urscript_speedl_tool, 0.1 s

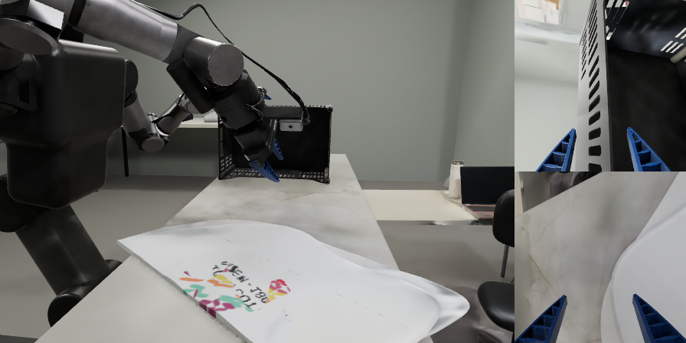R 41 160 790, 46 75 48, -16 60 -78, 60. L 38 55 1434, 83 22 50, -6 95 -32, 45. Camera 337, 0 21 98, 100 0 0

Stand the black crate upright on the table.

speedl(in_tool([0.000, 0.000, 0.000, 0.00, 0.00, 0.00]), a=5) # right
rq_move(103) # right
speedl(in_tool([0.007, -0.004, 0.030, -0.02, -0.05, -0.04]), a=5) # left
rq_move(154) # left
